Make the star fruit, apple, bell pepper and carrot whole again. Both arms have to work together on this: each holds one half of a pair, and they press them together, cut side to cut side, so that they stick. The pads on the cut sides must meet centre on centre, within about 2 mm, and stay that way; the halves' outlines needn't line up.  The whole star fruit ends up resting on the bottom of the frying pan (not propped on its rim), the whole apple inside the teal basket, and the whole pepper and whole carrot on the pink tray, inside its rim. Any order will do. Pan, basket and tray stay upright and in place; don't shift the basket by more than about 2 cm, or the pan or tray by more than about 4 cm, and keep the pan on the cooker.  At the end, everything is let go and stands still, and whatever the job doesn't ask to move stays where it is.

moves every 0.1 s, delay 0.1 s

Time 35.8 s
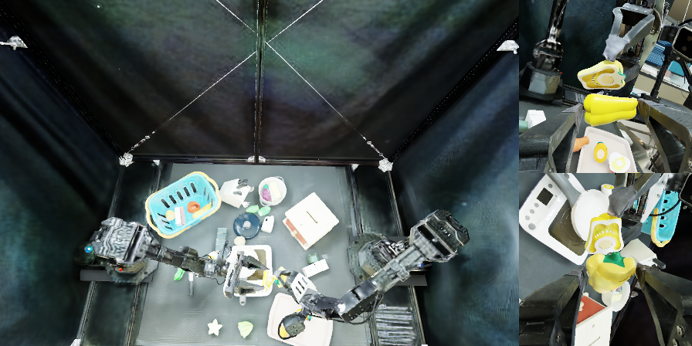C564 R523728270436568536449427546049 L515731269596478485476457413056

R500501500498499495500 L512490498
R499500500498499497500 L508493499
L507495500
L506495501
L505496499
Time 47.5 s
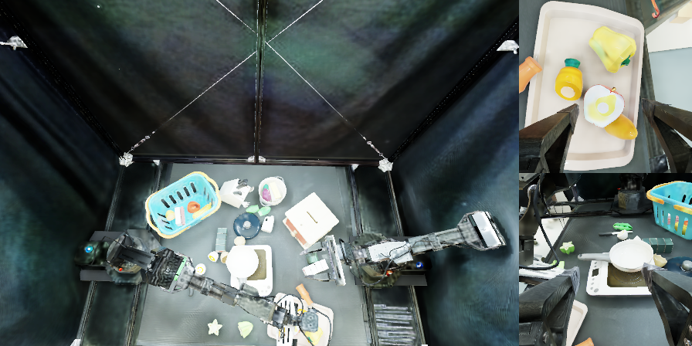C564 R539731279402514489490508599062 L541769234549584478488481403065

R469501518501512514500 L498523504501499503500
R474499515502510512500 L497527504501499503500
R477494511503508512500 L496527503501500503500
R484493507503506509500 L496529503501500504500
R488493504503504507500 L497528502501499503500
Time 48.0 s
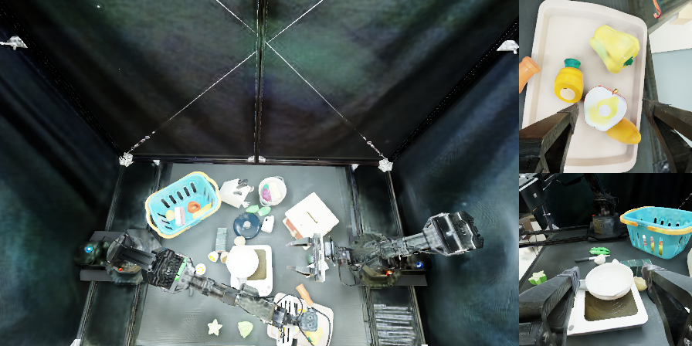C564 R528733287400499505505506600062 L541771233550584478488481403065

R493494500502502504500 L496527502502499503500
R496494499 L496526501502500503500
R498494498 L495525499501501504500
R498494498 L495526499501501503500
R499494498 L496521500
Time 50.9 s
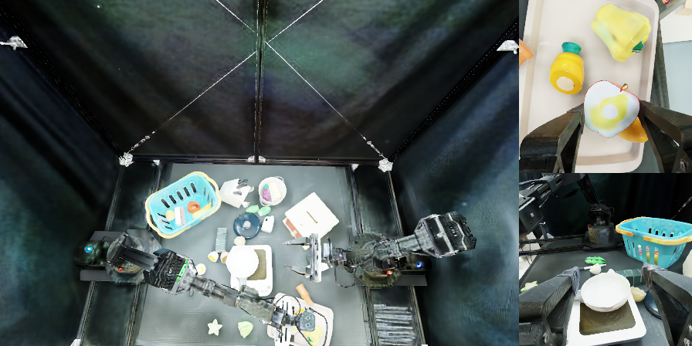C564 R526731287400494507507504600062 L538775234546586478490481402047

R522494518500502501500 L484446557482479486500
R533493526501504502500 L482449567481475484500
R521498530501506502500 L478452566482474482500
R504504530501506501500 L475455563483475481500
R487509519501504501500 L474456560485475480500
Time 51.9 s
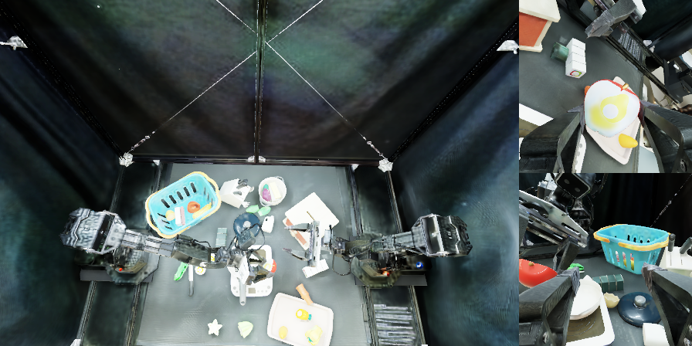C564 R526731300402490515515501599062 L517737280592540497526434429047

L489474557494477481500
L502483551496479483500
L517497533498487490500
L526511518500494496500
L526511509
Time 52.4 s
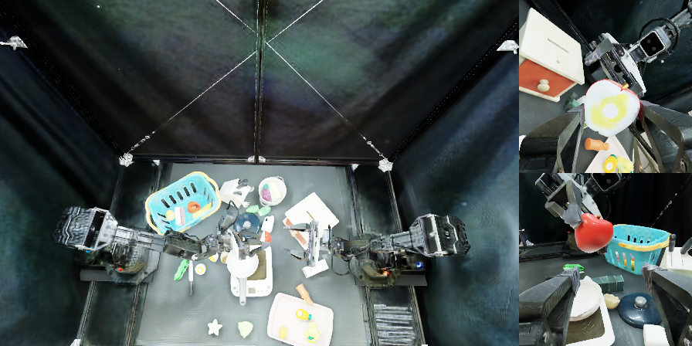C564 R526731301402489515515502599062 L516729299596517521527422443048

L521506506
L512503505
L507500505
L504500505
L504500505
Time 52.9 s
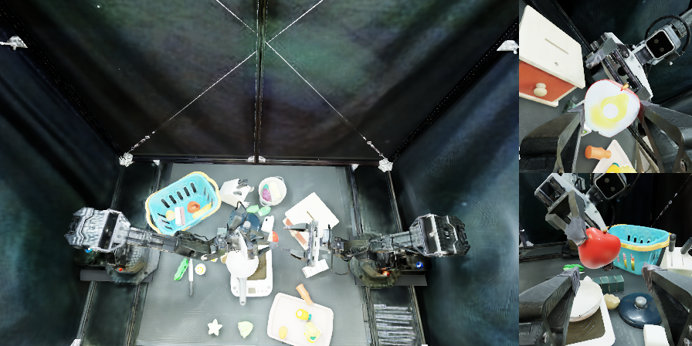C564 R526731301402489515515502599062 L521731299596517522526422443048

L504500506
L504500505
L503500504
L502500503
L501499502
hold
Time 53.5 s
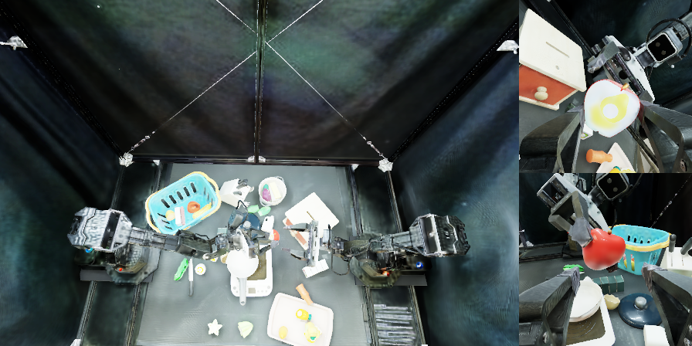C564 R526731301402489515515502599062 L522731301596516523527422443048

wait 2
R493500498499500501500
R487500497
R481498497
R479497498
R481497499
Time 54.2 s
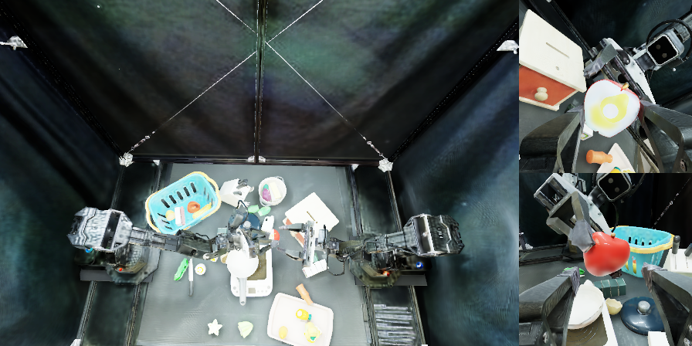C564 R522731301402489515515503599062 L522731301596516523527422443048

R484497500
R490500500
R495498500
hold
hold
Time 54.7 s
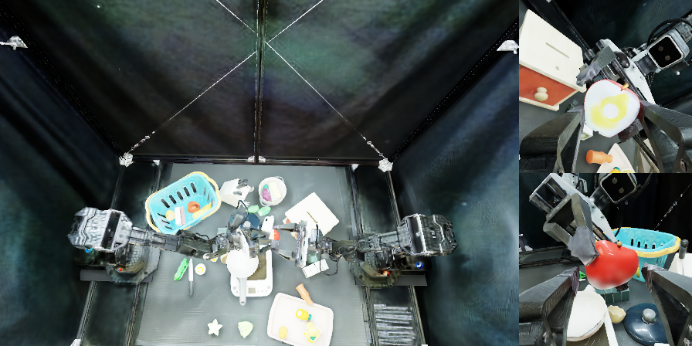C564 R516731300402489515515503599062 L522731301596516523527422443048

R500500500500500500494
R500498500500500501494
R500499500500500501487
R500499500500500500487
R500500500500500500487
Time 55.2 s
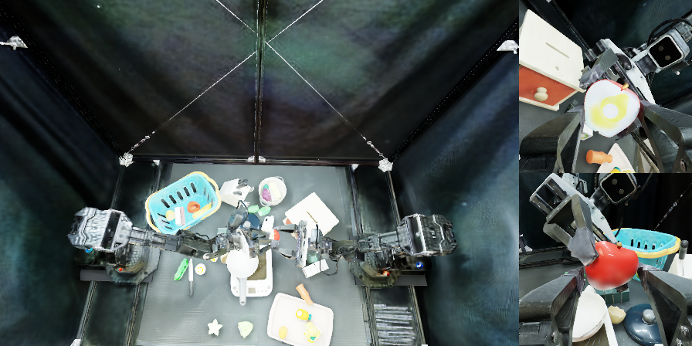C564 R516731301402488515515503599052 L522731301596516523527422443048

R500500500500500500487
R500500500500500500494
R500500500500500500494
R500500500500500500494
R500499499500500500504
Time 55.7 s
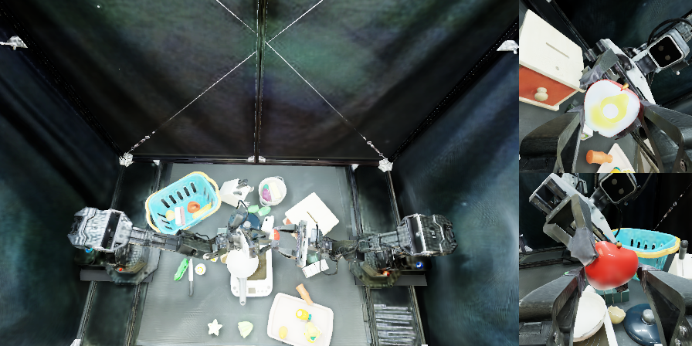C564 R516731301402488515515503599052 L522731301596516523527422443048

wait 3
L499500500500500500514
L499500500500500500514
L500499500500500500510
hold
hold
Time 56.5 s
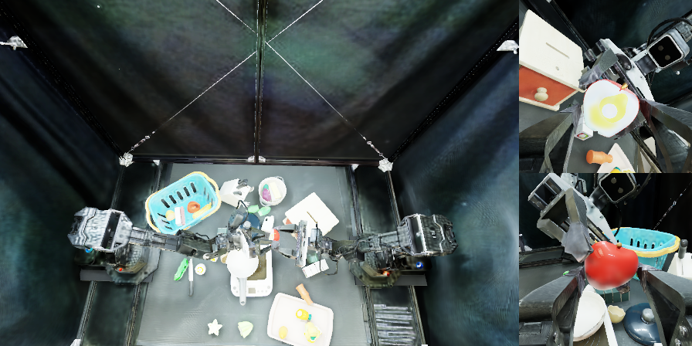C564 R516731301402489515515503599052 L522731301596516523527422443060

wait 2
L494499498
L488498497
L472496494499500501500
L459495491
L455492498492503505505
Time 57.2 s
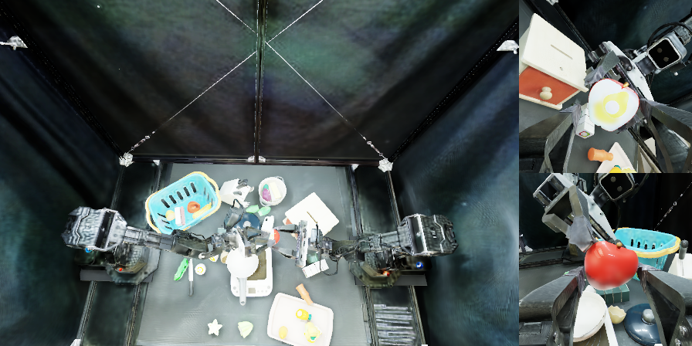C564 R516730301402488515515504599052 L517729301596516524527422443060

L456492508486505509505
L458492521483503514500
L458493530484501516500
L458494529485498519500
L458494529487495520500
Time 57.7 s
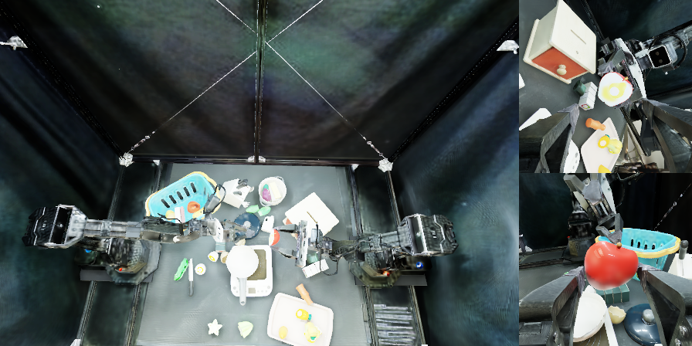C564 R516730301402488515515504599052 L499723306593534514537416460065

L456496532490490523500
L454499534493487525500
L452509536494483527500
L452517535494481527500
L454530533495479526500
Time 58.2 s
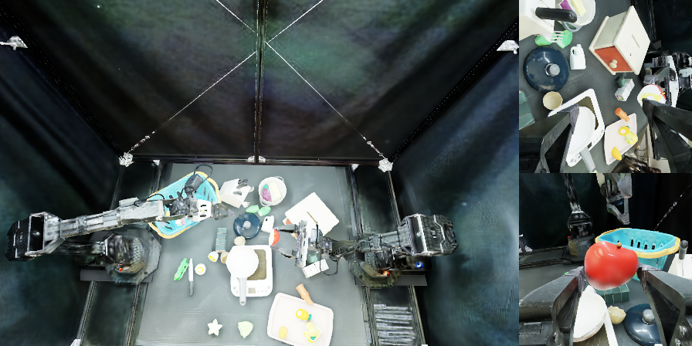C564 R516730301402488515515503599052 L478724320572566521569430484065

L455539532495478526500
L457548531496478526500
L457554530497478527500
L455558529498478528500
L454558526498479529500
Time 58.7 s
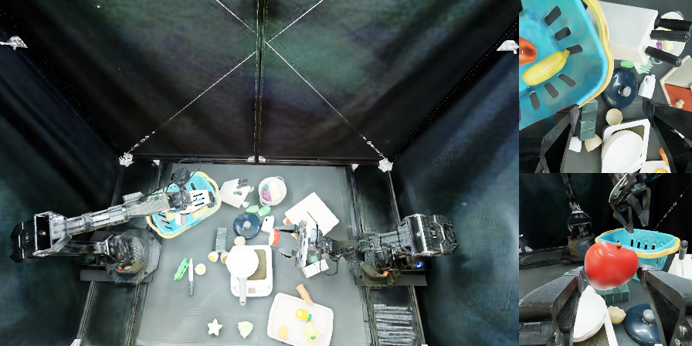C564 R516730301402488515515503599052 L460739333534588534590459515065

L456553523499481528500
L459548520499483526500
L466538516500486522500
L470532512500489519500
L477523507500492514500
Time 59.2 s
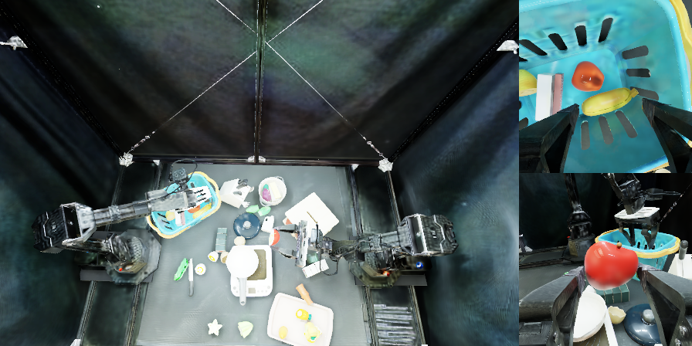C564 R516730301402488515515503599052 L445757342494593536592491538065

L482517505500495510500
L488512502500496507500
L491509500500497505500
L492506499500498503500
L493505499
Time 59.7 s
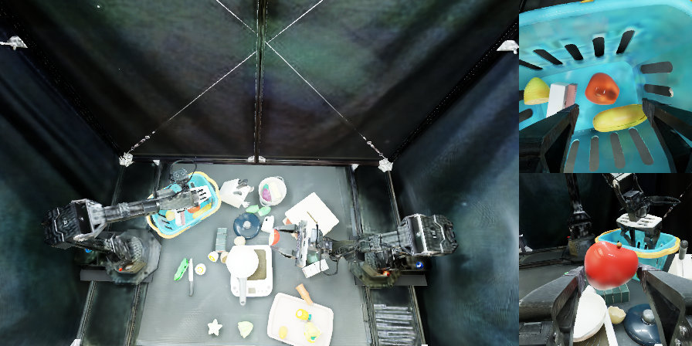C564 R516730301402488515515503599052 L441761344484592536590499543065

L494505498
L493505498499499503500
L494504498
L496504499
L498502499
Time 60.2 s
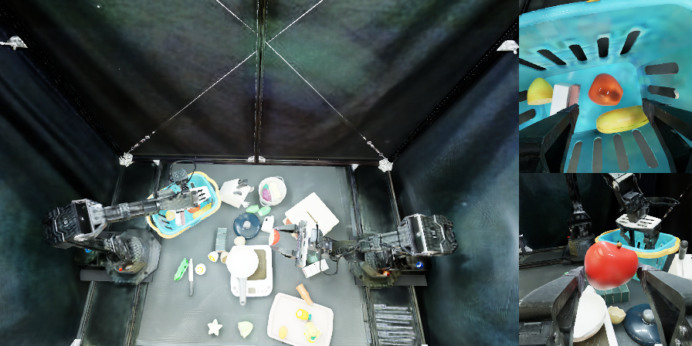C564 R516730301402488515515503599052 L440762344482591536590500544065

hold
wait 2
L499502499499498499500
L498503500497495497500
L498509500496494496500
L498514500496493496500
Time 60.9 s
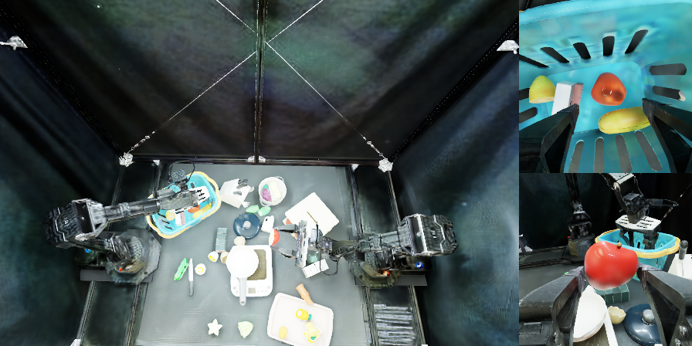C564 R516730301402488515515503599052 L439763343481592533588501547065

L499520499497495497500
L501524499499498498500
L502525500
L501526500
L502521500
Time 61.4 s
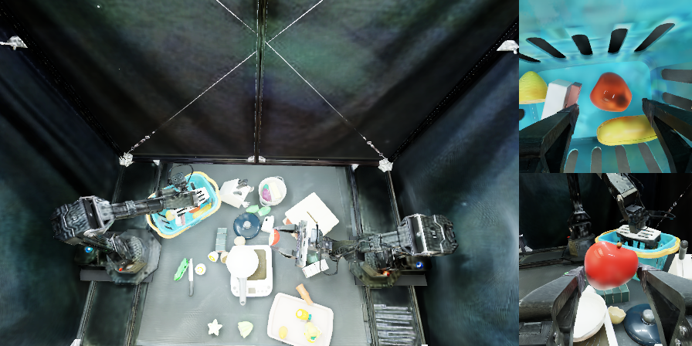C564 R516730301402488515515503599052 L438773343483594530586500551065

L501517500
L500513499
L499513499
L496515498
L499512499
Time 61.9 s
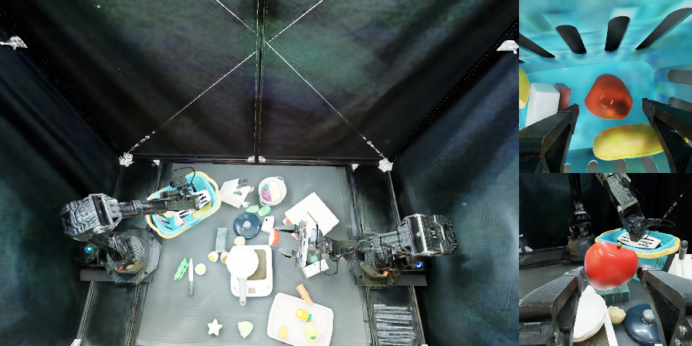C564 R516730301402488515515503599052 L439779344483594530586499551065

L500509500
L501507500
L500505499
L499503499
L499502499
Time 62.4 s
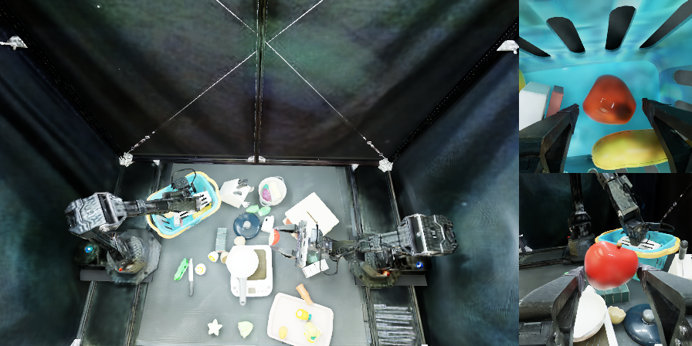C564 R516730301402488515515503599052 L439782344483594530586499551065

L499502499
L499502499499500500494
L499502499499500500494
L499503499499500500487
L500503499500500500487
L501502499500500500487
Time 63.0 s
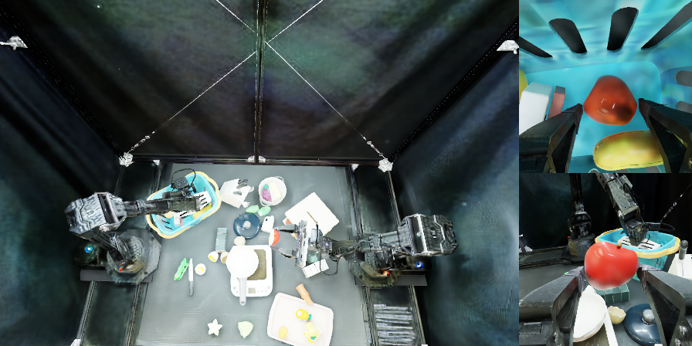C564 R516730301402488515515503599052 L438782344483594530586500551056

L501502499500500500487
L501502499500500499487
L502502500500500499487
L502502500500500499494
L501502499499500499494
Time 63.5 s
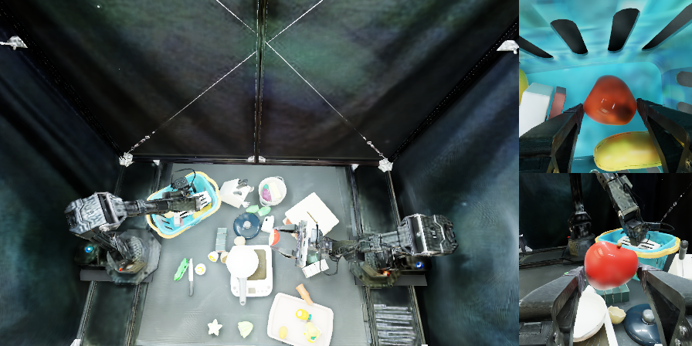C564 R516730301402488515515503599052 L438782344482594530586500551053

L502502500500500499494
L502502499500500499504
L501502499
L502502499
L501502499
L502502499
L501502499
L501502499
L501503499
L501502499
L502502499
L502502499
L502502499
L501502499
R499499498498499501500 L501496501
R498498494495498502500 L502490502
R494492487488495504500 L502476503
R492490479483491505500 L503464504
